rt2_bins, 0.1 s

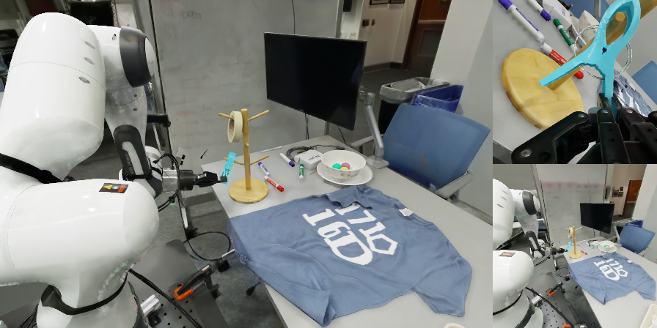R 427 427 106, 94 -26 -22, -3 -70 71, 6. Camera 89 -321 637, 44 75 -50, 84 -53 -5

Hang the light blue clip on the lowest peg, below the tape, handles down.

0 130 127 126 128 128 129 255
